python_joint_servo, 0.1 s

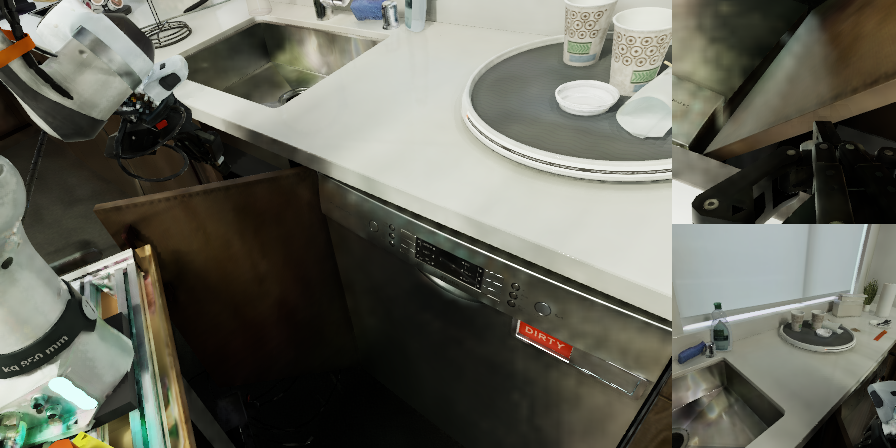R joints 47 -3 -3 -160 -67 159 70, 295 268 749, 39 -6 -92, -52 81 -28, 0. Camera 274 -494 1207, 20 72 -67, 90 -41 -17
arm.servo_j([0.821, -0.054, -0.059, -2.789, -1.166, 2.777, 1.229])
arm.gripper.move(0.000)

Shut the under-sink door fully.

arm.servo_j([0.781, -0.100, -0.099, -2.855, -1.252, 2.804, 1.187])
